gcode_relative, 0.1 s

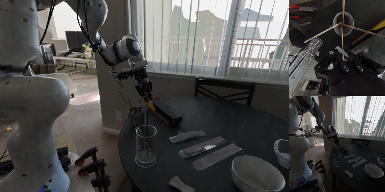R 533 170 190, 9 -41 -91, 89 44 -11, 42. Camera 52 -504 562, 51 76 -39, 83 -56 1

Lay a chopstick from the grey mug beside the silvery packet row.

G91 G1 X0.0 Y0.3 Z0.0 A0.0 B-0.2 C-0.1 S42.1
